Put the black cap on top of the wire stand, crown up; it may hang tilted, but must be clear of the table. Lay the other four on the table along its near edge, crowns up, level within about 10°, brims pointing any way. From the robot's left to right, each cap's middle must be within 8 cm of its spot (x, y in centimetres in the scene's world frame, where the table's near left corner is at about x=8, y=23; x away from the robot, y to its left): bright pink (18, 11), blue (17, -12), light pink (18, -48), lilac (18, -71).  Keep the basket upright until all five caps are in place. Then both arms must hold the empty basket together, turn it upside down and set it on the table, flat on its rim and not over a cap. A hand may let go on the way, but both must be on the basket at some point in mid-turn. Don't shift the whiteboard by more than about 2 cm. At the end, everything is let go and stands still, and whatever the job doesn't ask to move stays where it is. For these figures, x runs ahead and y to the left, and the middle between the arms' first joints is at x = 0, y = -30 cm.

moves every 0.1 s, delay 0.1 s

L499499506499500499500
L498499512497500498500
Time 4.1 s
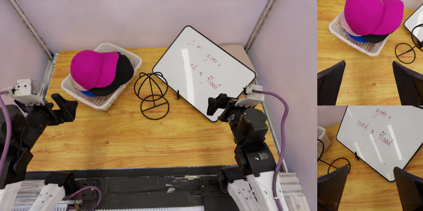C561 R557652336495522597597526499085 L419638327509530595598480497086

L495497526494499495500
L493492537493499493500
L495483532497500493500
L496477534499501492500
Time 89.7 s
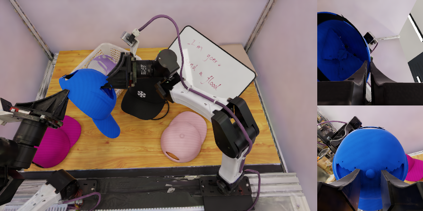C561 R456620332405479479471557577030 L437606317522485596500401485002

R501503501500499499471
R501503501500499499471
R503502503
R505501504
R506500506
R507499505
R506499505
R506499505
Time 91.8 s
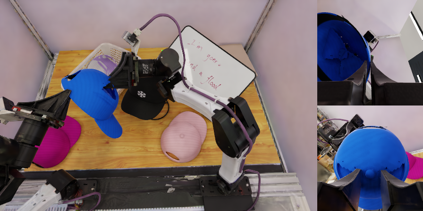C561 R459620333405481476470557577029 L437606317522486596501401485011

R494498500 L500498498
R492498497 L502498498
R491499496 L503498498
R492500498 L504499498
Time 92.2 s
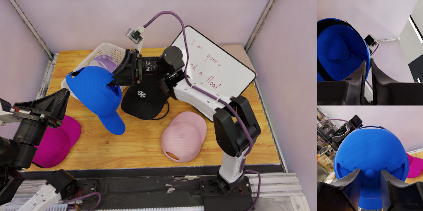C561 R459619334405481477470556577029 L436606317520485597501401485007

R495500501 L503500498501502500514
R498500504 L501500497500502500514
R500500504 L494504494500501500528
R500500503 L489507491499501501518
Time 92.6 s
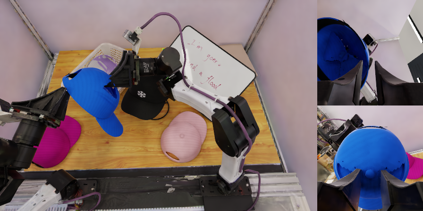C561 R458619334405480477470556577029 L436605316521484596500401483025

R496504499500502499490 L482510491497500504537
R491507496501502497490 L482514493493500507526
R482518490504503492490 L489512500488501511539
R476526484506504487490 L500507501485506513523
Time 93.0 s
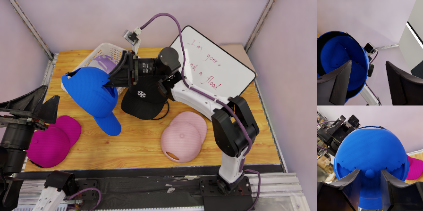C561 R455622334404482479473556578029 L423605315505484599509402484068

R474532482509505484490 L511505507484510515517
R477532481511505483490 L509511517482508517500
R484523485513504485490 L504517519483504515500
R487522486514503485490 L498516520483500516500
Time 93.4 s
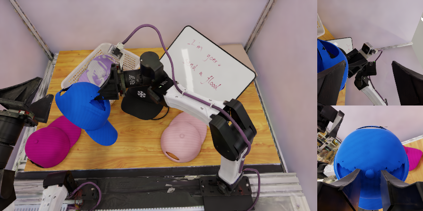C561 R446635329401500483486556582029 L424602318512497599522403494084

R487524486516502484490 L496513520485499518500
R490520486514500486490 L494510518487497516500
R489526484514499485490 L490513523486496518500
R489532485514498483490 L488516525485495519500
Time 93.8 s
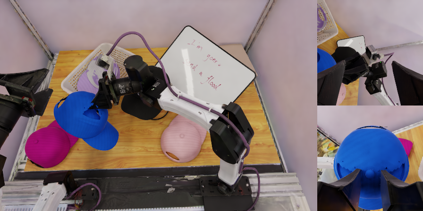C561 R441642325402516487496546589029 L424602324513509599537407504084

R491530488511498485490 L489513520487496516500
R490536486511497483490 L489514523486496518500
R490541485511497481490 L489517524485497520500
R493531488509497485490 L491513518488497516500
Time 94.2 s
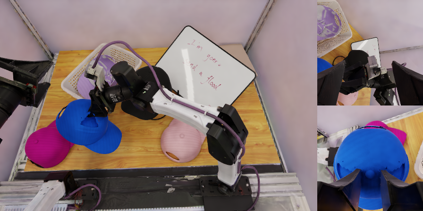C561 R437651323406532491503536593029 L422603330509521597549414514084

R493531485510496484490 L490516522486497518500
R494533485511495483490 L490520523484497520500
R493536485513495480490 L491517528483498523500
R493540482513494478490 L491519532483498524500
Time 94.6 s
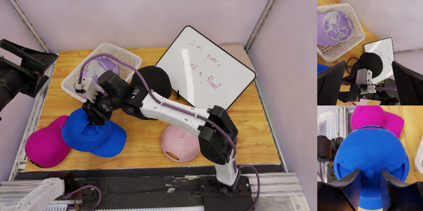C561 R434662319414551495508522597029 L420604340504534594564427523084

R498544483512495477490 L490527532481497525500
R502544486512496477490 L490530530480497525500
R504542490510497481490 L491528527481497526500
R504539493508497485490 L491524525482498526500
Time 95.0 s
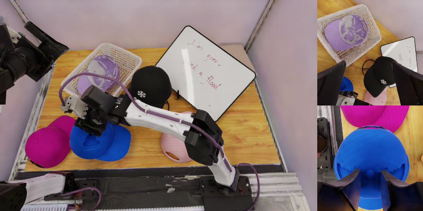C561 R433676314428570501508506600029 L420611354495550586578448534084

R503535495505497491490 L491527524482498527500
R502531497502497495490 L491532523481498527500
R501521497500497498490 L491527511485498521500
R500521495499497500490 L491525507487498519500
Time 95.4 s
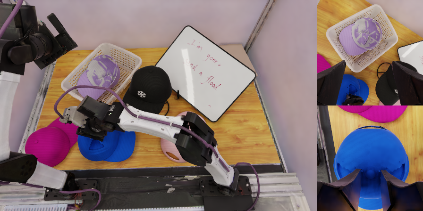C561 R434683314435576505507500600029 L421616364486559580587469538084

R498520494498497501490 L491520504488498518500
R498521493498497502490 L492515507490498518500
R497516493497497502490 L494515506491498514500
R496513493497497502490 L493518502490498513500
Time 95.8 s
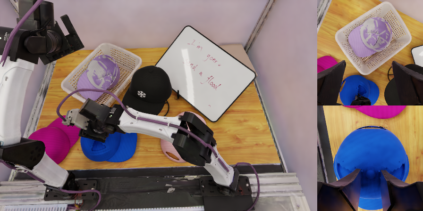C561 R434688315435576506507499600029 L421621369478563574591486539084

R498512492497497501490 L492515499491498512500
R498513492497497501490 L493510500493498511500
R498514492497497501490 L494511500494498511500
R498515492497497501490 L494513500493498510500
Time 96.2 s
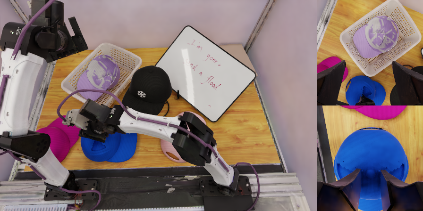C561 R434688315435576506507499600029 L421624370474565571592495539084

R499515492497497501490 L494513500493498510500
R499514492497497501490 L494512501493498510500
R500514491496497500490 L494511499494498509500
R501513491496497500490 L494508497495498507500
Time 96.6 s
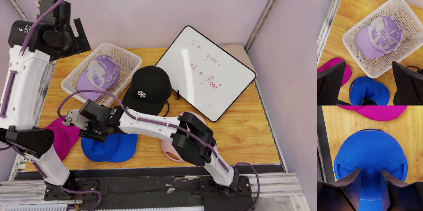C561 R433688315434575506507498600028 L421626373470566569592502538084

R501513491496497500490 L494506494496498505500
R501513492497497500490 L494505494496497504500
R502511492497498499490 L494505494496497504500
R503508492496498498490 L494505494496497504500
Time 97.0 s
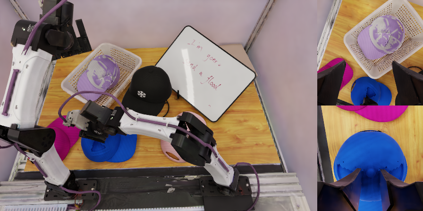C561 R433690315433574506507498600028 L420626372469566568592504538084

R503507493496498498490 L495505495497497503500
R503506493496498498490 L497504496498498502500
R504506493497498498490 L498502498
R504506493497499498490
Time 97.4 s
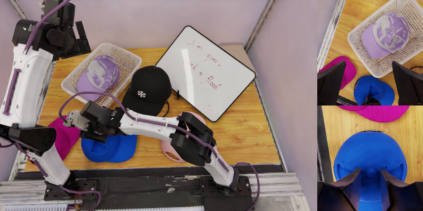C561 R433690315433574506506498600028 L419627371466567566592508539084

R504506494497499498490
R504505495497500498490
R503504496497500498490
R503504496497500498490
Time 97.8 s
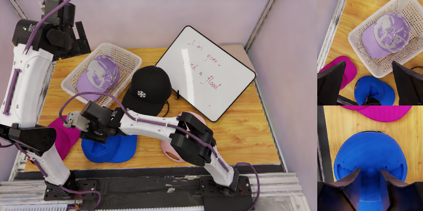C561 R433690314433574504505498600028 L419627371466567566592508539084

R503504496497500498490
R503504497498501498490
R503504497498501498490
R503503498498501498490
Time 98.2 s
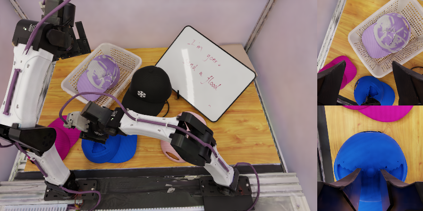C561 R433690314433574504504499600028 L419627371466567566591508540084

R503504498498501498490
R502503498
R502503499
R502502500
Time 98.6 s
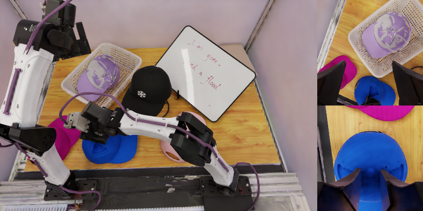C561 R433691313433575503503500600028 L419628371465567565591508540084

hold
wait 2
R500499502
R500499502
R499498503501501501514
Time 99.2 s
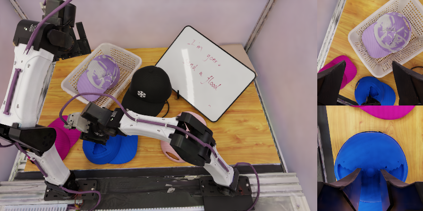C561 R433692313434575502504501600028 L419628371466567566591508540084

R498497504
R497491504502500502527
R493478509506499504515
R493463511508499505529
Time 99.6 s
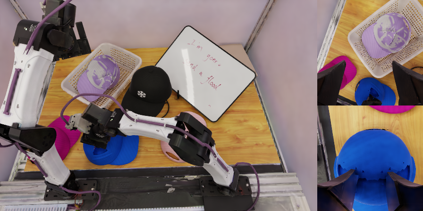C561 R435694311436577498505507600049 L419628371466567566591508540084

R494450513510499505520
R501445507508500503524 L504503502
R504437501508500503511 L507507505
R511440494505501503509 L513514510
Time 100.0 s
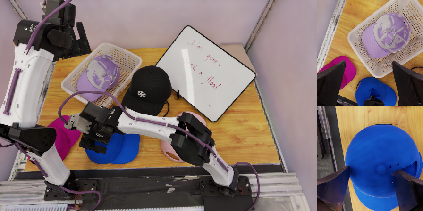C561 R438690308442581495506511599080 L419628371466567566591508540084

R517443487504501503500 L518519514
R519443485504501504500 L520521516
R521443485502502506500 L522525521
R524447485501504506500 L523530525
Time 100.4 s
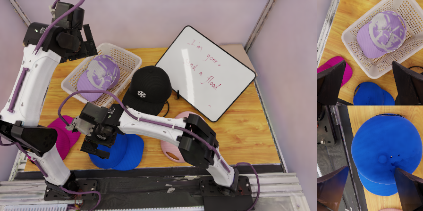C561 R448684300451587490511518598085 L425632374468567567592506538084

R526452484499505505500 L524536528
R525449487498507507500 L526539528499498502500
R523445490497508509500 L526538528500497502500
R521444493498508511500 L524534527501497502500
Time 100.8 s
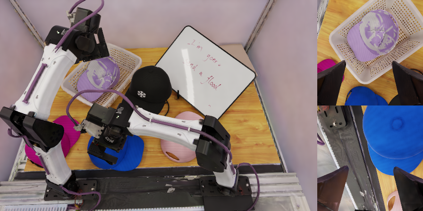C561 R459678293457589484522527594085 L433643381469568566593507537084

R518442500498510513500 L524534527501497502500
R517442505498511514500 L524533527501497502500
R515444509498512515500 L523531526502497502500
R514443513498513516500 L523526525503498501500
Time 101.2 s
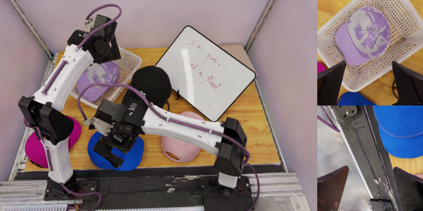C561 R467667289454587480534538586085 L441655388468569564592508537084

R511444513499512517500 L520519523504498501500
R508446514501511518500 L517513522504498501500
R503456513504507517500 L511506517504497501500
R501460513505506516500 L507505513503497501500
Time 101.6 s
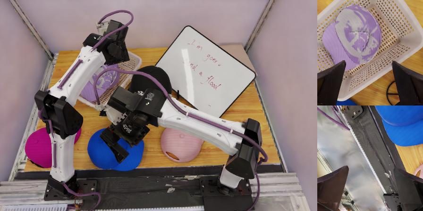C561 R473658290448583479545548576085 L447661394468569565592507537084

R500463514506504516500 L504504509502497502500
R499464515507504515500 L504502508502498502500
R500463516509504516500 L504503507502498502500
R499463515510503516500 L503505505501498503500
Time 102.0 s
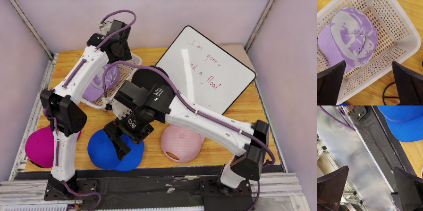C561 R474655291445581478549552570085 L448662395468568566592506538084

R498465514511501516500 L502505505501498503500
R498467515511501515500 L501504505501498503500
R498468515511501515500 L500503504501498502500
R498467516511502515500 L500501504
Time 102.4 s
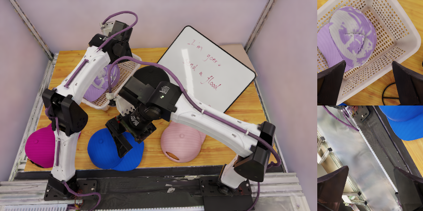C561 R475652291443579478551555566085 L448663395468568565592507538084

R497468515512501515500 L499500504
R496470514513500514500 L499500504
R495472513514498514500 L500501503
R495474513514498513500 L500502502
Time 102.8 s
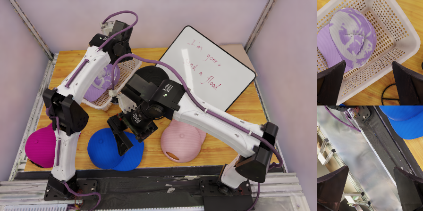C561 R476650292441578478552557563085 L448663396467567566592507539084

R495474514515498514500
R495474514515498514500
R494475514514498513500 L498500499
R493481513513498511500 L498499499
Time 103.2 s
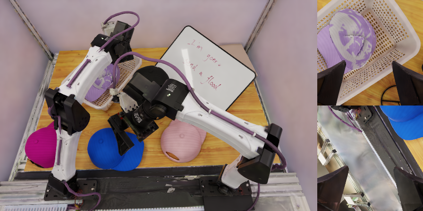C561 R477646292437575481549558565085 L449663397466567566591507540084

R492491512510498507500 L499500499
R491497510507499504500 L499499499
R494500507504500502500 L499500499
R496501504
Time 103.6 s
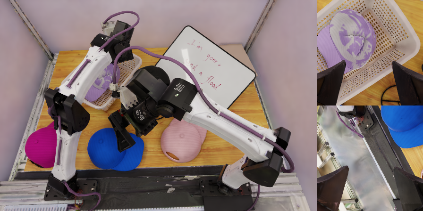C561 R475643294433572485544556571085 L449663397466567566591507540084

R498501502 L499502499
R499502501
R499502500
R500502500
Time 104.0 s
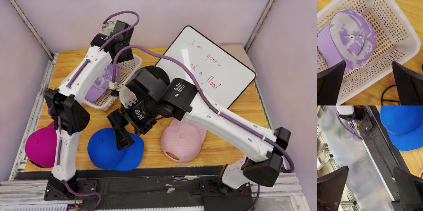C561 R474643295432572486543555571085 L449663397466567566591507540084

hold
hold
hold
hold
hold
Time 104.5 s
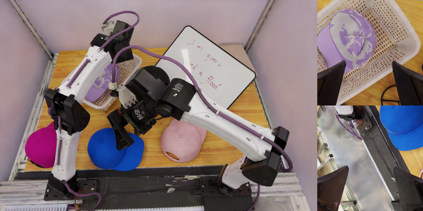C561 R474644295432572486544555571085 L449663397466567566591508540084

hold
hold
hold
L501498500
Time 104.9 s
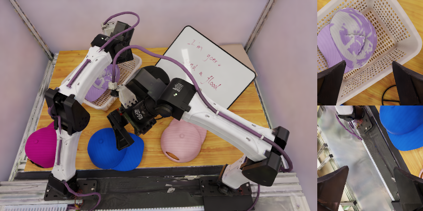C561 R474644295432572486544555571085 L448664396465567565591508540084

L501498500
L501498500
R503497501498502500500 L500499501502502499479
R507495504497503501500 L499500502503504498479
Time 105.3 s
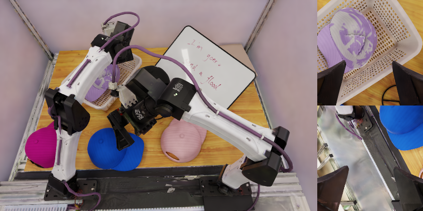C561 R475644295432572486544555571085 L448664396465567565591508540079

R516489510495507502500 L498500502506508496463
R524484513492510504500 L500490505511511492477
R531477515490513506500 L499482510517514489478
R536471512489513508500 L499478517521516486493
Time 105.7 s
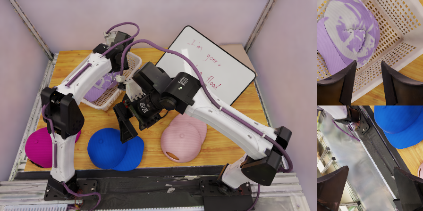C561 R480642303431571490552559562085 L447673393471569566594509533041

R531474505490510507500 L501478520520514488495
R530476503489510507500 L505482521519515488500
R530478504488510507500 L507486521520517488500
R526480502490508507500 L506489515517516490500
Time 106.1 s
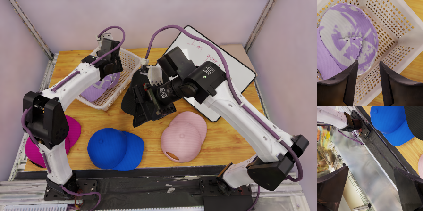C561 R489636309426567494556567549085 L445675394485562577598497522037

R529477505490510508500 L505488515517514490500
R530474504490510509500 L508484519518514490500
R525477500491508508500 L510482517516512492500
R526478501491509508500 L510487516513510493500
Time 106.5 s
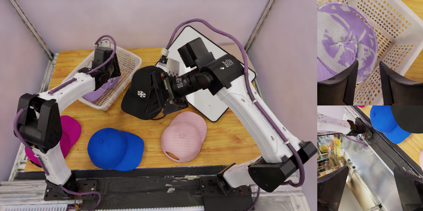C561 R498632315423563499559572536085 L444679395495557582599490512037

R524480498492508508500 L510487517512507495500
R523480498492508509500 L510492515510506495500
R517483496494505507500 L507495512508504497500
R512484494495503507500 L506500511505504498500
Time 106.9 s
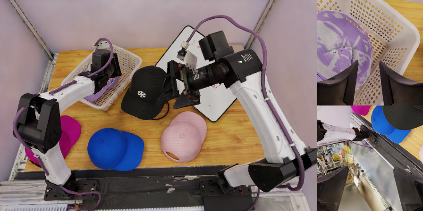C561 R506628319420560505559577523085 L446678398502550587599486506037

R509485493495502506500 L505504510504503498500
R509487494495503506500 L506508510502503499500
R510489496496503506500 L505511509
R508491495496502505500 L505513508
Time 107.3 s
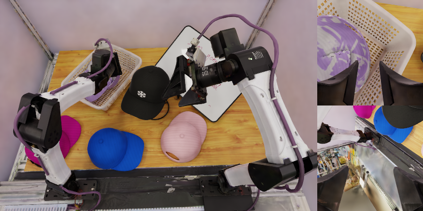C561 R510625321418557508557580516085 L447679399503547588599484505037

R505491493497501505500 L505509508
R504491493497500505500 L505507508502502499500
R504491494497501505500 L506506508502502499500
R505491495498501505500 L506507508502502499500
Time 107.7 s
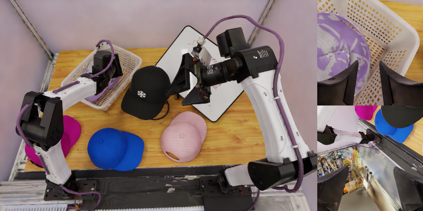C561 R512624322417556509556582512085 L447680400503548588599485505037

R503492494498500504500 L505507507
R500493493499499503500 L505506506
R498493492499498503500 L505505505
R497495493499498503500 L505504505
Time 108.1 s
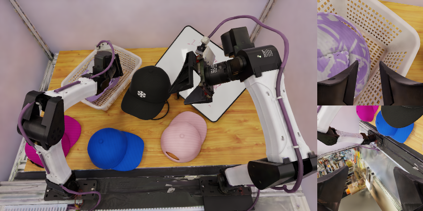C561 R514623322417555510556582510085 L447681400503547588599484505037

R498495493499498503500 L505504505
R497496493499498503500 L504504504
R498496494499498503500 L504502503
R499497495 L503498502
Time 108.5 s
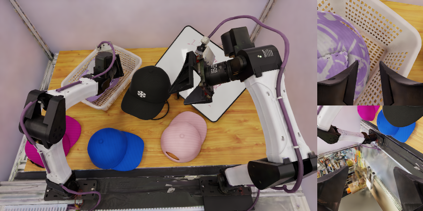C561 R513623321416554509555583509085 L448683401504547588599484505037

R500498496 L502496502
R500499497 L501496501
L500497501
L500497501
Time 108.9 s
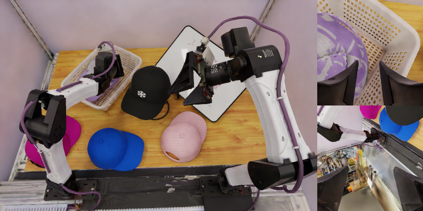C561 R513622320415552508553584509085 L448683401505547588599484503037

L500497501
R500502501 L500497501
R500502501 L500497501
R500502501 L500497501
R500502501 L500497501
R500502501 L500497501
R500502501 L500497501
R500502501 L500497500
R500502501 L500498500
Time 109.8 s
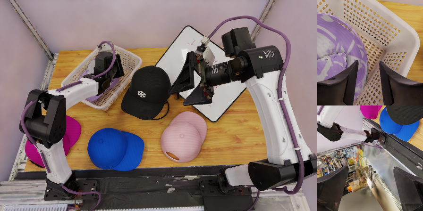C561 R513621320415552508553584510085 L448683401505547588599484503037

R500502501
R501502501
R501502501
hold
hold
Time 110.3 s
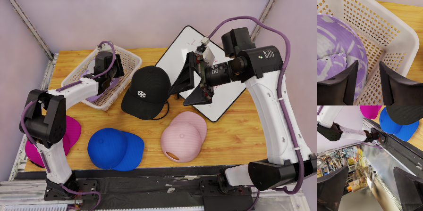C561 R513622320415552508553584510085 L448683402505546588599484503037

hold
hold
L499499500500500500463
L499500500500500500463
L499499500500500500477
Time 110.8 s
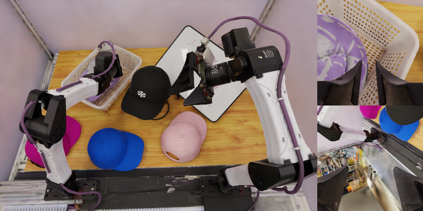C561 R513622320415552508553584510085 L448683402505546588599484503004

hold
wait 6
R503499503500502500500 L500496499
R506498505499504501500 L500493499
R515495509497508503500 L500482499
